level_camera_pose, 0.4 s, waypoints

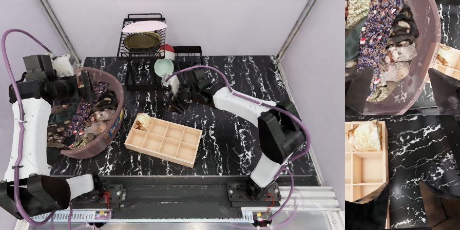R -12 714 474, -76 60 25, 28 -4 96, 50. L -335 597 430, 10 74 66, 99 -15 2, 87. Camera 855, -1 86 51, 100 1 0
R497679368424560525528496596050 L416649358510574566599485502087

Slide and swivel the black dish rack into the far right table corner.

R510681407418558504506502600062
